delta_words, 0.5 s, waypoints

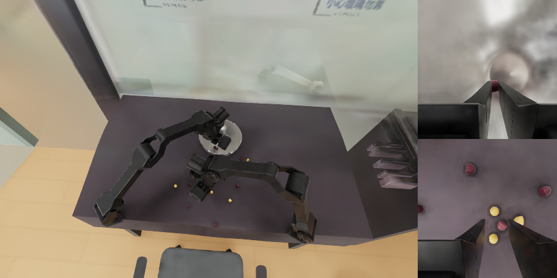R 2 889 353, -16 98 12, 60 0 80, 25. L 38 885 590, 19 94 27, 81 0 -59, 7. Camera 936, 1 83 56, 100 -1 0

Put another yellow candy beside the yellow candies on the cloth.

R left 8 down 33 away 6 tipaway 0 open 1 L right 0 open 1
